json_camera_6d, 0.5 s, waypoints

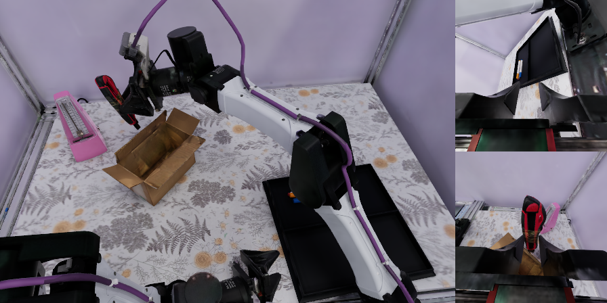R -228 -109 683, -98 14 12, -6 -83 55, 34. L 95 230 614, 92 -18 34, 13 98 17, 44. Camera 718, -1 -64 -77
{"right": {"position": [-0.228, -0.109, 0.683], "rotation": [-0.178, -0.537, -0.824, -0.056, -0.831, 0.554], "gripper": 0.034}, "left": {"position": [0.095, 0.230, 0.614], "rotation": [0.361, 0.111, -0.926, 0.127, 0.978, 0.167], "gripper": 0.044}}

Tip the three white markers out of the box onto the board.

{"right": {"position": [-0.207, -0.079, 0.702], "rotation": [-0.375, -0.685, -0.624, 0.014, -0.678, 0.735], "gripper": 0.000}, "left": {"position": [0.095, 0.230, 0.615], "rotation": [0.361, 0.111, -0.926, 0.127, 0.978, 0.167], "gripper": 0.044}}
